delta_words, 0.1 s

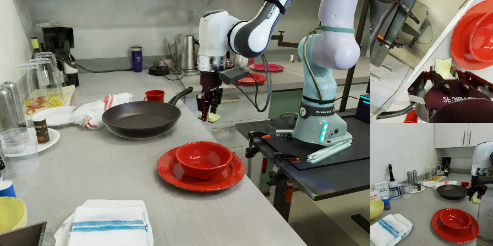R 83 365 914, -2 100 -1, -59 -2 -81, 47. Camera 465, 0 39 92, 100 0 0

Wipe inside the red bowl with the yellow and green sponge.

R left 9 up 4 near 71 tipaway 1 cw 1 tipright 1 close 40
